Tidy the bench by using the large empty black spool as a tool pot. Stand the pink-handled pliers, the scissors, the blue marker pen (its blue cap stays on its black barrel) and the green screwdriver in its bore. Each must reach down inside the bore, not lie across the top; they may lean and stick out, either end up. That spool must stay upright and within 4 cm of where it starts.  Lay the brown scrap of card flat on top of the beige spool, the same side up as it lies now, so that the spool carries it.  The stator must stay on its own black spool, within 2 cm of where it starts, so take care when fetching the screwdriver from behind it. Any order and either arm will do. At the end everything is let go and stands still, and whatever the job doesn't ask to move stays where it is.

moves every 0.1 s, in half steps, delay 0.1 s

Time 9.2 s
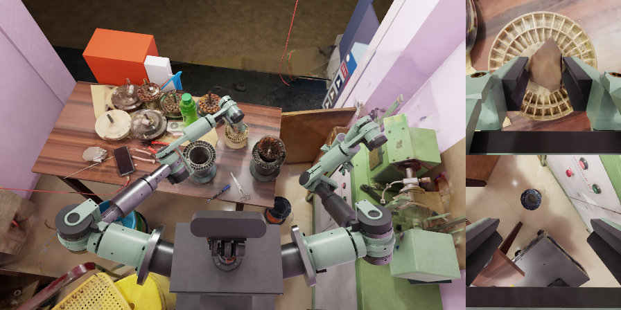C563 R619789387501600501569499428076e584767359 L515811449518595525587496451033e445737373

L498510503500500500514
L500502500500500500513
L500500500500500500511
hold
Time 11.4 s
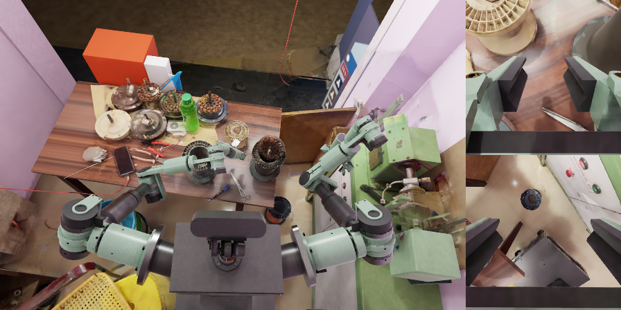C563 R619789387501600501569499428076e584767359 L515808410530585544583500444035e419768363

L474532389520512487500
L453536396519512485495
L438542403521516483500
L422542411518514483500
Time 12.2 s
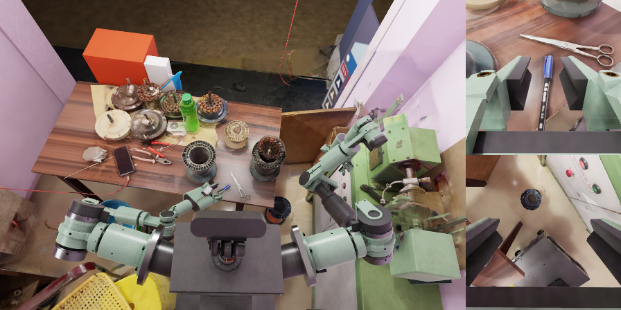C563 R619789387501600501569499428076e584767359 L491821370558559555569499428028e367785330

L422528441506510495500e386466408
L446518459504506495500
L464512475504506498500
L483506489
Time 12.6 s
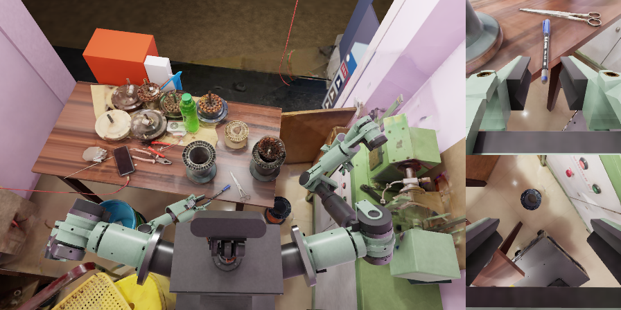C563 R619789387501600501569499428076e584767359 L478826359565554553564499423028e345779315

L495504496
hold
hold
L511506508
L522514514
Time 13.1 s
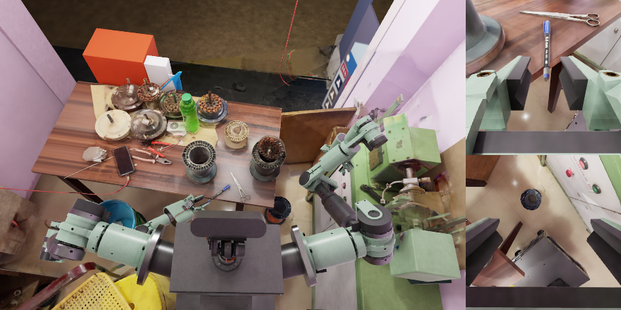C563 R619789387501600501569499428076e584767359 L477826358566553553563500422028e344778315

L528522519
L531528521
L520526513
L506522505
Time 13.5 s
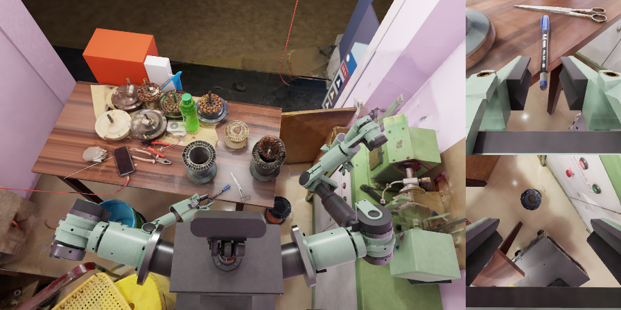C563 R619789387501600501569499428076e584767359 L482832361566553553563500422028e349781317

L502518501
L500512500
L500504500499502502490
L500500500499500502490
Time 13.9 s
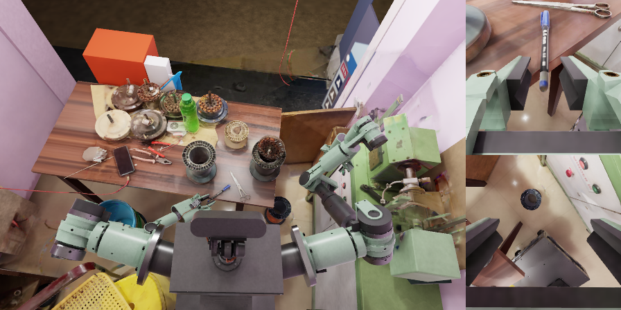C563 R619789387501600501569499428076e584767359 L483834363566553553563500422027e350782317

L500502500498500499475e499504484
L500502500500500500483e499502484
L498502499500500500493
L500500497500500500493
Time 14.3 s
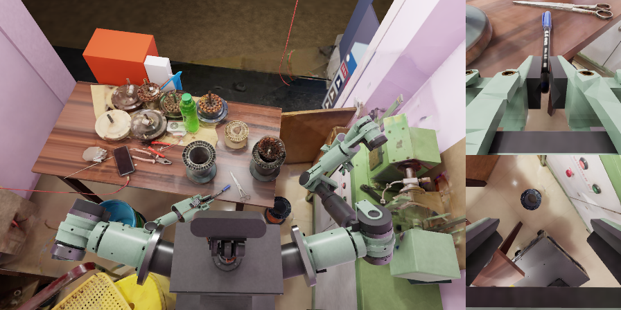C563 R619789387501600501569499428076e584767359 L483834363566553553563500422008e350782316

L500500500500500500493
hold
hold
hold
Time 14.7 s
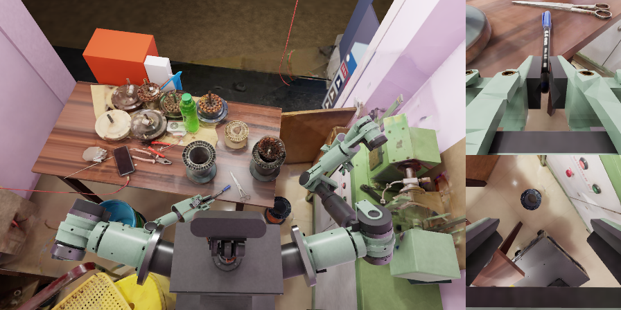C563 R619789387501600501569499428076e584767359 L483834363566553553563500422008e350782316

hold
L502488501
L505474504
L524468518500494503493
L542466534502490504493
L562454547501486506493
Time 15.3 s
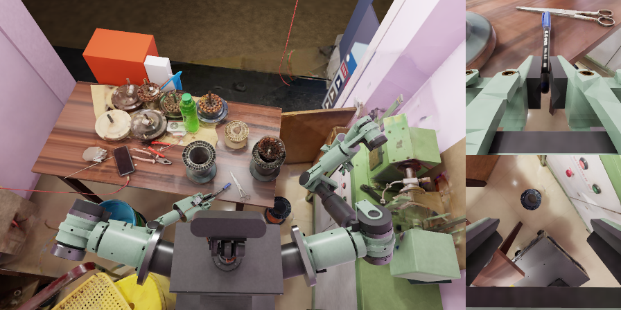C563 R619789387501600501569499428076e584767359 L485830365563555555565501424008e356784319

L574444559498482509493e634540542
L571428559492482514493
L564416559487482517493
L540402546481486518493
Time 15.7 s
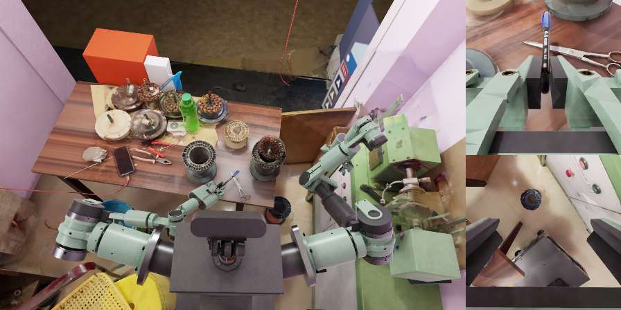C563 R619789387501600501569499428076e584767359 L499818377549563560574506433008e383790330

L518388539478488519493
L494386531477490517493
L480384523474494518493
L464388518472494517493
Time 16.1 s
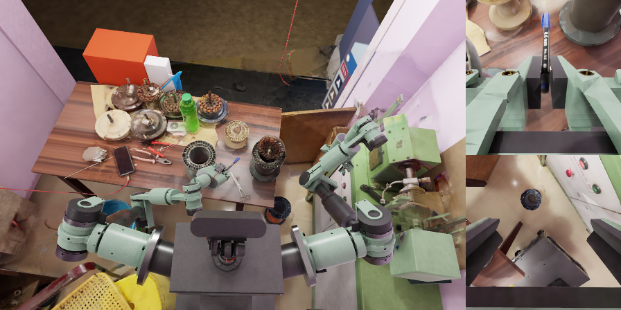C563 R619789387501600501569499428076e584767359 L499796386533579551579507439008e415781348

L455390516473496515493
L445396516471496515493e553392588
L436400514468496519493e534384591
L422414516463496522493
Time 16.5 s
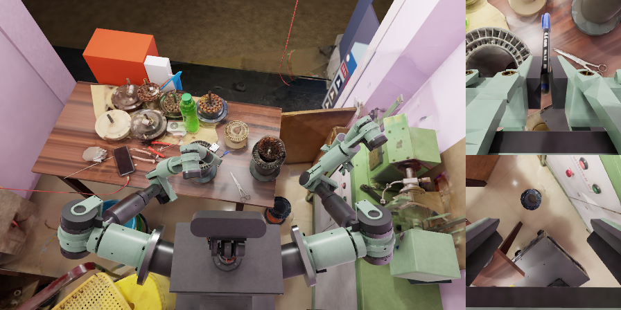C563 R619789387501600501569499428076e584767359 L488774389519593532580504441008e431762364

L413428514457494523493
L417452510461494521493e484426551
L428472508465494519493e464442548
L450486507475496513493
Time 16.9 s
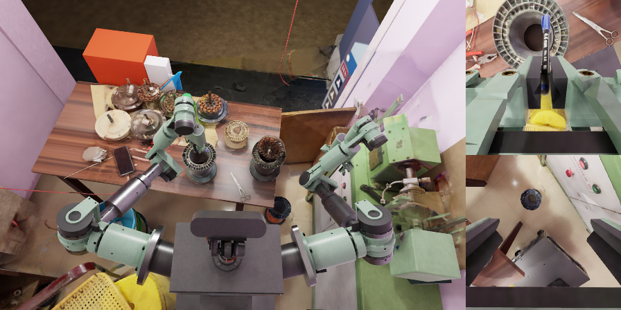C563 R619789387501600501569499428076e584767359 L470761392501600504583501444008e433744377

L470494503484498508493
L487498500493500502493e477488513
Le480494510
hold
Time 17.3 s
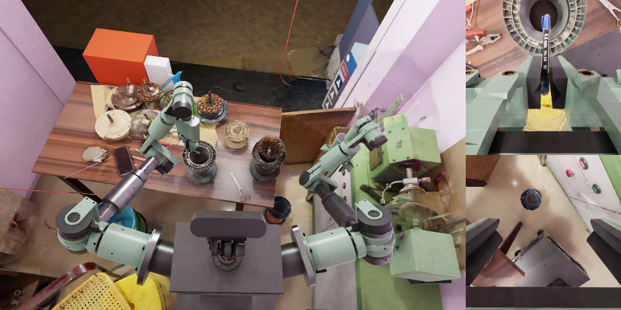C563 R619789387501600501569499428076e584767359 L464760392496600493583500445007e429739380

hold
hold
L502514501497500500493
L502526504496500502493
L504548508494500505493e461506508
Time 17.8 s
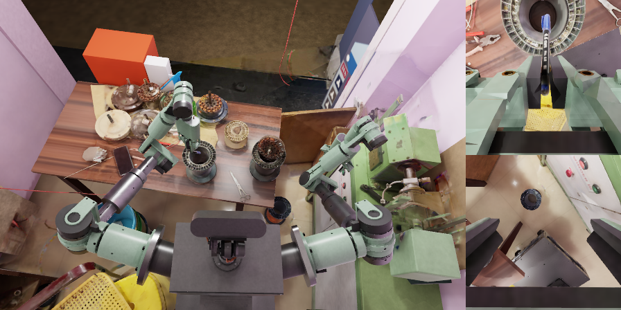C563 R619789387501600501569499428076e584767359 L464761392496600493583499444007e427739381

L506566509491498506493e453506509
L503572512491498506493
L505574514491500506493
L506574512488500506493
